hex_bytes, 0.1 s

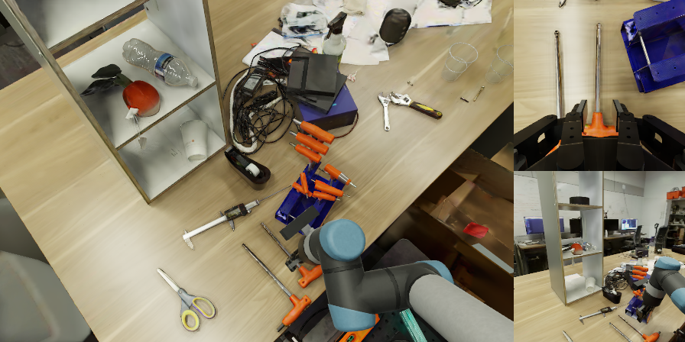R 94 947 258, -18 97 18, 77 3 64, 30. Camera 1048, -1 89 46, 100 2 0

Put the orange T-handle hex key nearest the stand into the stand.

8008017FA7F7802806A4F
